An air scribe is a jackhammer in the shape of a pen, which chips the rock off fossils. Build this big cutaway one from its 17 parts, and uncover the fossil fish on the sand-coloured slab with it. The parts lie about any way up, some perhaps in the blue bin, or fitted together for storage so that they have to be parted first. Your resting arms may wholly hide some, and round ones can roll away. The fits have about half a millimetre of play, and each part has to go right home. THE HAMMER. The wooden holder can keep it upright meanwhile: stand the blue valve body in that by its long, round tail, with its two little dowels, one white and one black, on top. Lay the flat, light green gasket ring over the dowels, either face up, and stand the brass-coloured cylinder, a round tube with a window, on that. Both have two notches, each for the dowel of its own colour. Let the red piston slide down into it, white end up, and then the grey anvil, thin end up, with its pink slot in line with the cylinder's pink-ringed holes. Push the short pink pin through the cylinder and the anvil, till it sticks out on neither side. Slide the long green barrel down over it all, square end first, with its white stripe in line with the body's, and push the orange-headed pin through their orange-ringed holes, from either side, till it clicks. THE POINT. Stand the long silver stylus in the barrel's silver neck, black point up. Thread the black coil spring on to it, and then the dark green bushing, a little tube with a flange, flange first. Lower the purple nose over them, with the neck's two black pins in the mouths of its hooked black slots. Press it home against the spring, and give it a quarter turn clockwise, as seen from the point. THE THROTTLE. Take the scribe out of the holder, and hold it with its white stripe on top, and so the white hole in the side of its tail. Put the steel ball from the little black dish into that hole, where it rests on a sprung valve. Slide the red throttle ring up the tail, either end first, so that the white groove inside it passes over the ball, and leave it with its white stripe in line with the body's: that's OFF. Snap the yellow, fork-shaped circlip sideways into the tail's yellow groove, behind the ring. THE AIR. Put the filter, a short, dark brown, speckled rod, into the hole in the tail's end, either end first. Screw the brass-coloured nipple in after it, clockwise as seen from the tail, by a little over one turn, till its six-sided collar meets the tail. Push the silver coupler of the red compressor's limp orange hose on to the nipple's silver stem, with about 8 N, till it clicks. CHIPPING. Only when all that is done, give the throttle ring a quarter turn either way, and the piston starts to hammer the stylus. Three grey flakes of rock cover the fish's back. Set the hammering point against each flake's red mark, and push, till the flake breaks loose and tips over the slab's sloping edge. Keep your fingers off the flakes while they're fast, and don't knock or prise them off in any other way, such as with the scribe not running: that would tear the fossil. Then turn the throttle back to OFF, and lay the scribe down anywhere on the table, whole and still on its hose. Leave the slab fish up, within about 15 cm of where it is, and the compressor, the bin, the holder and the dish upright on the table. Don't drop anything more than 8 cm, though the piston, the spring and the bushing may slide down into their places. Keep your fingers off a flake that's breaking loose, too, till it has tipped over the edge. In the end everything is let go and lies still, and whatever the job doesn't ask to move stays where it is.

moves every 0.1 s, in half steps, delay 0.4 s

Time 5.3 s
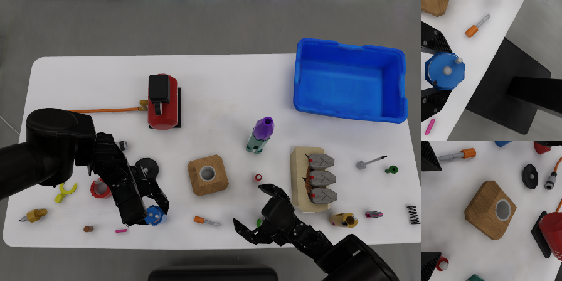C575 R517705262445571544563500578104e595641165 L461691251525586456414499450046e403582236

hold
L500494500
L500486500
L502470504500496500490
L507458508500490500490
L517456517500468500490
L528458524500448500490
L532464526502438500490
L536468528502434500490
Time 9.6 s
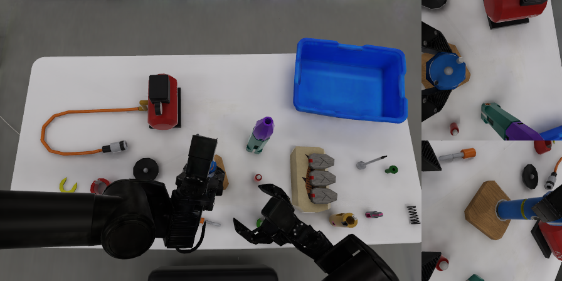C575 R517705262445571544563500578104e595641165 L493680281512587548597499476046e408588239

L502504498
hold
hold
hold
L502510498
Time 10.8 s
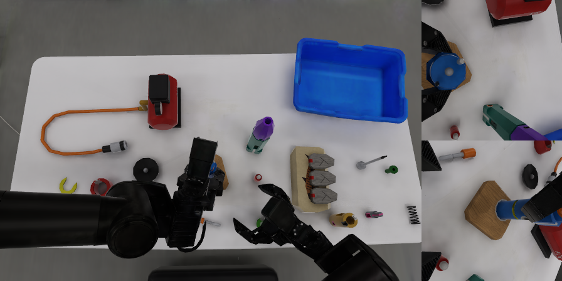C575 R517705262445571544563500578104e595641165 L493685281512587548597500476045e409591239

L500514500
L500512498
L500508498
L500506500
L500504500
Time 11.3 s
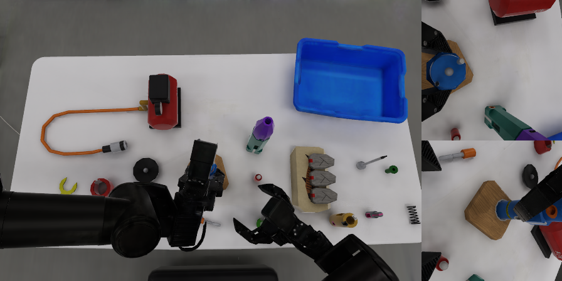C575 R517705262445571544563500578104e595641165 L493688281512587548597500476045e410592239

hold
hold
hold
L498502498500500500514
L498502498500500500513
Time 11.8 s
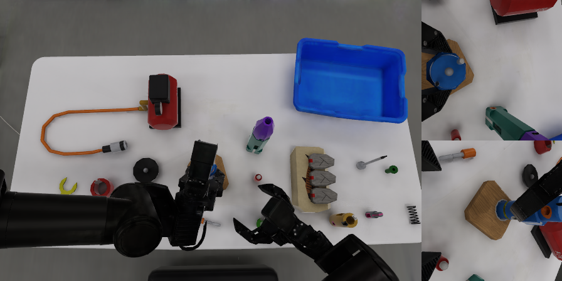C575 R517705262445571544563500578104e595641165 L493689281512587548597500476045e411593239

L498502498498500502510
hold
hold
L498498502
L500498502
hold
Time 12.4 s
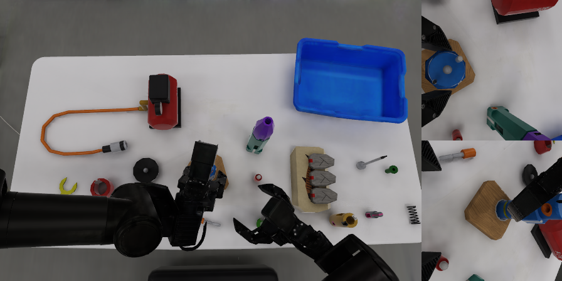C575 R517705262445571544563500578104e596640166 L493690280512587547597500476057e411593239

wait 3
R504500496500490494460 L498492496
R505498492501480488460 L497482492
R515494489502464476460 L494458476504504498500
R517492481502450468472 L492438464508506497500
R519488485504448468488 L487444459522512493500
R517490483502450470495 L485456457535520490500
R521494481502450466500 L474496448535520490500
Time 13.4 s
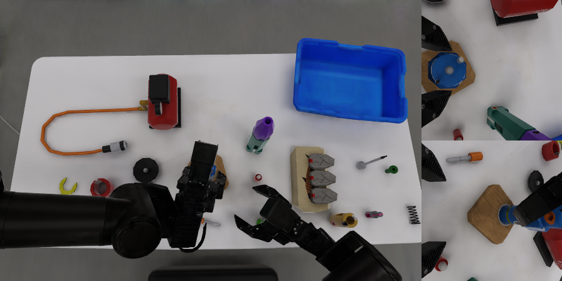C575 R518705260445575538554497584076e599638170 L493687279512587548597500476057e409592238

R521492481504446464500 L475522450533518488500
R519490479502444466500 L471548454529516486500
R521492481502444466500 L473560458527516484500
R523494482502448466500 L474556468519512487500
R523494482502450468500 L478546475511510491500
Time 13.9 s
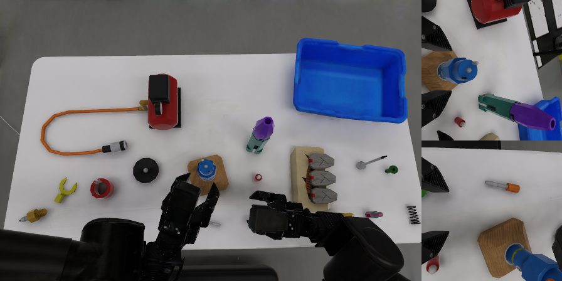C575 R524703254460591514502486599056e608627191 L489676270528566570592502461057e395595229

R521494483502450468500 L487522491506504496500
R521494481502448466500 L493512492
R515496485500460474500 L502502496
R511496491501472482500
R508498497501486492500
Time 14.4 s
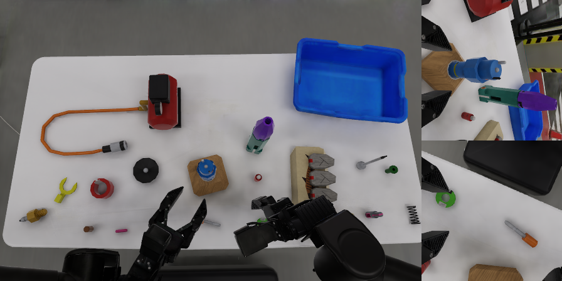C575 R529701249483599502456491589056e608621203 L484685265542550576588500452057e389605219

hold
hold
hold
hold
R500512498500494500500
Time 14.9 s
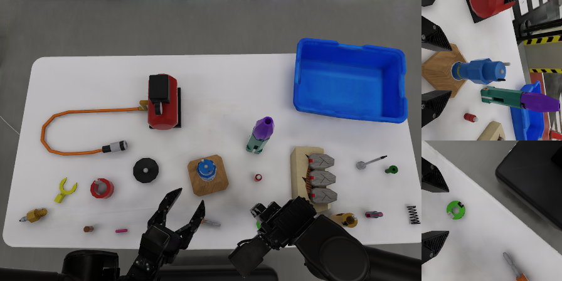C575 R532700247500600500433500574056e605619209 L484686264542550576588500452057e389606218

R500524494500490500500
R502536494498490498500
R500538494498492498500
R502532496500494500500
R502524496
R502520496
R500518498
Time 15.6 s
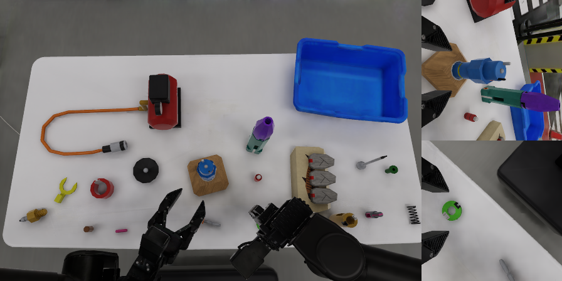C575 R532705246500600500429500570056e605619209 L484686264542550576588500452057e389606218

R500518498
R500518498
R500514498
R500512498
R500512498
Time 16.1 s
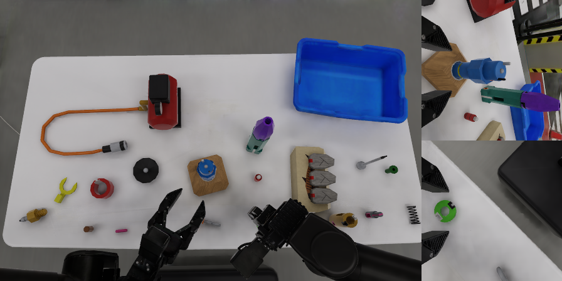C575 R532710246500600500427500569056e604621209 L484686264542550576588500452057e389606218

R500508498500498498468
R500504498500498498468
R500502498500500500476
R500502498500500500491
R500502498500500500491
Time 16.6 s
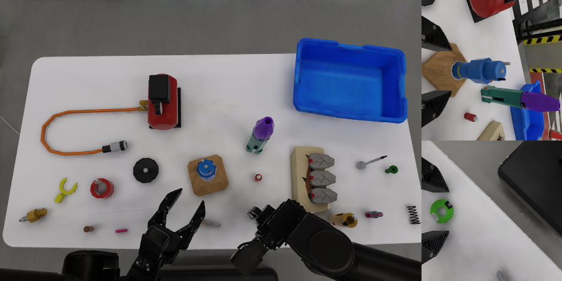C575 R532713246500600500427500569052e603622209 L484686264542550576588500452057e389606218

R500502498500500500491
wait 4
R500498498
R500492498
R506470496
R510452495502498500490
R520438497508488501490
R528430496512480503490
R519420513510470505490
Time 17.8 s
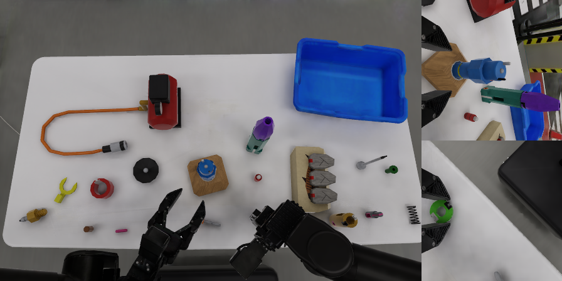C575 R532712245500600500427501568034e604621208 L484686264542550576588500452057e389606218

R502412532509460507490
R477416554506460506490
R460424563502466504490
R435432572500472502490
R423436581500476500490
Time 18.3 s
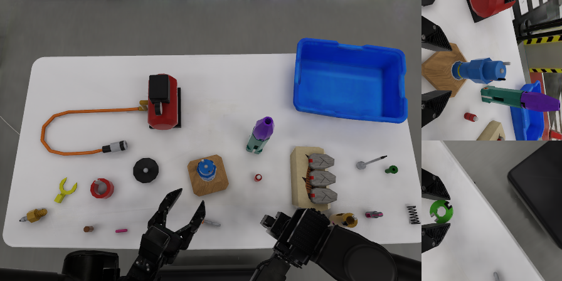C575 R537695244497600505415495553034e611612206 L484686264542550576588500452057e389606218

R415444574500480498490
R418454570500486496490
R418462562498488496490
R420466559498490496490e412468570
R418468558496494494490e406456568
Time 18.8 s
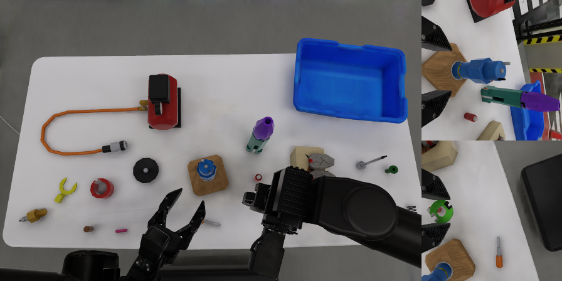C575 R522679260494600504404493527034e602609221 L484686264542550576588500452057e389606218

R418468562497494492490
R439478544498496494490
R464486528
R487494513e481476513
R496496502e497478508
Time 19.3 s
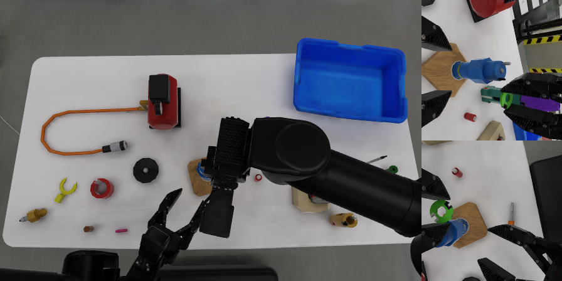C575 R500670275498600501402498517034e579605238 L484686264542550576588500452057e389606218

R502496502
hold
R498496498
hold
hold
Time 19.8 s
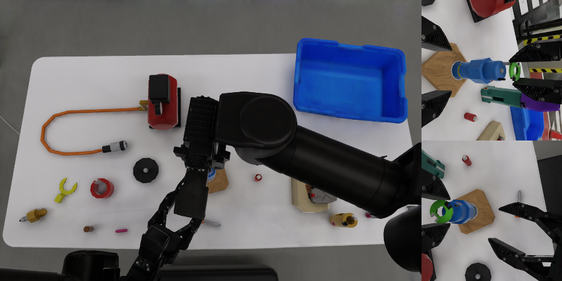C575 R494668280500600501401500516034e568600243 L484686264542550576588500452057e389606218

hold
hold
R500504498502498498490
R500508498
R500512500504498498490
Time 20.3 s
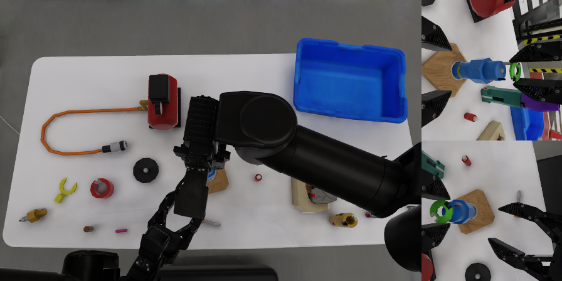C575 R493667280500600500401500516034e568600243 L484686264542550576588500452057e389606218

R502514502e502484504
R500516500e502480506
R504510504
R504510502
R502512500
R500514500
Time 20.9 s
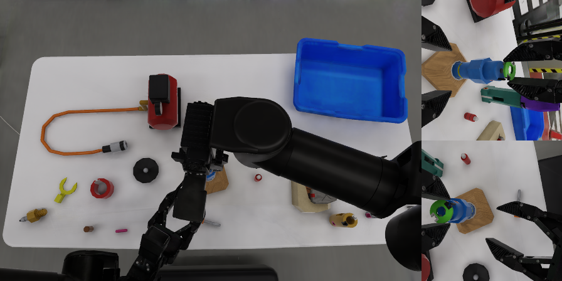C575 R493670280501600502401500515034e568599244 L484686264542550576588500452057e389606218

R502516502
R502514502e498490502
R502512502e498488504
R502506502
R502506500
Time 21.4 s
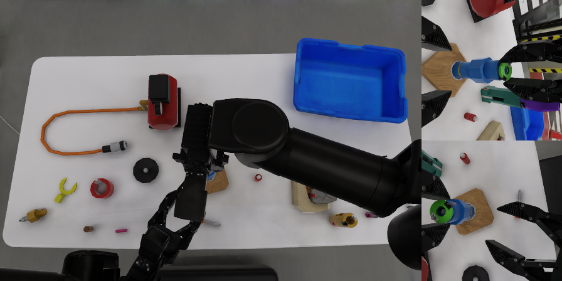C575 R493672280501600501401501515034e568598244 L484686264542550576588500452057e389606218

R502506500
R502506500
R502506500
R502506500
R502506500
R502506500
R502506500
R502504500
R502504500
R502506500
R502504500
R502504500502500498514
R502504500502500498513
R500504500502500500510
hold
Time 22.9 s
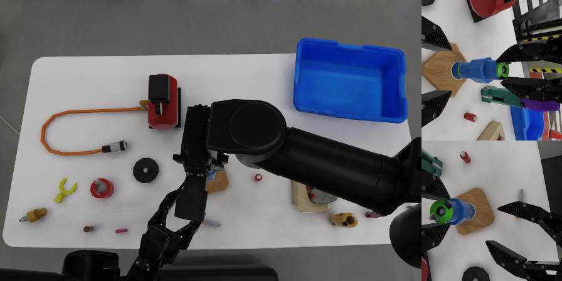C575 R493673280501600502401501515034e568597244 L484686264542550576588500452057e389606218

hold
hold
hold
hold
hold
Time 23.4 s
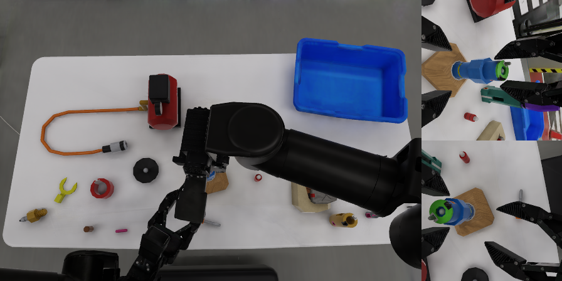C575 R493674280501600503401501515046e568597244 L484686264542550576588500452057e388605218

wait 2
R500490500 L494500504500510500500
R500480500 L490500507500518500500
R502456498500504502500 L473498522502530502500
R504438494498508506500 L472498526502544502500
R513458487503526518510 L460498537504546504500
R525484480506542528510 L462498537504546504500
R536512470506548532507 L468498530502534502500
R534518468506552536500 L476496526502520502500
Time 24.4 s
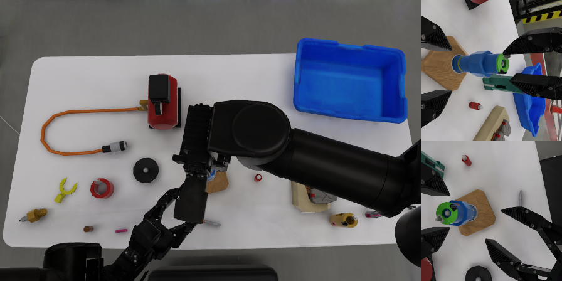C575 R494669280501600503402500518046e571596243 L483686265557550565576498435057e385600216

R536522464506550534500 L487498513502510502500
R536522464508546532500 L493498509
R542526461510550533500
R549528459510556535500
R553532454510556535500
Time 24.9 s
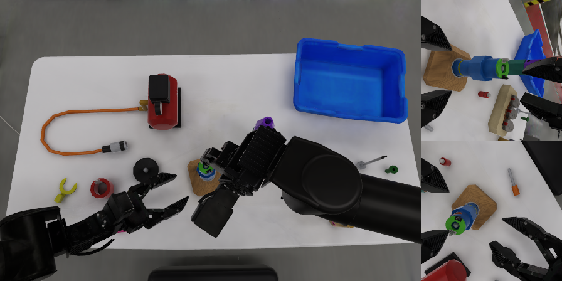C575 R502667277477596515421473555055e593601232 L477686270574550544552499414057e381592214

R553532454512556535500
R553534452510552533500
R551536451508548532500
R551534457508548530500
R551534459508546530500
